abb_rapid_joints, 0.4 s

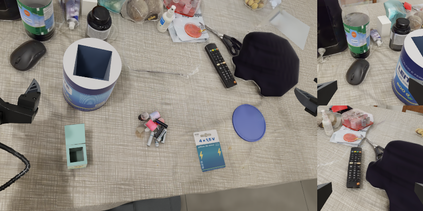R joints 13 30 -34 -111 59 13 24, 363 -427 219, 77 28 -57, 36 -93 2, 89. L joints 115 -82 -125 -134 10 50 -57, 360 306 220, 78 -22 -59, -27 -96 0, 90. Camera 148 204 704, 30 -34 -89, -10 -94 32
T_ROB_R: MoveAbsJ [12.7,30.1,-34.0,-111.1,58.6,13.0,23.7], vmax, fine, tool0;
T_ROB_R: g_MoveTo 89.3;
T_ROB_L: MoveAbsJ [115.4,-82.4,-125.4,-134.2,9.8,49.9,-57.3], vmax, fine, tool0;
T_ROB_L: g_MoveTo 89.8;

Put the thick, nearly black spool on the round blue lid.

T_ROB_R: MoveAbsJ [12.0,30.0,-32.6,-117.2,59.3,20.4,19.1], vmax, fine, tool0;
T_ROB_R: g_MoveTo 59.6;
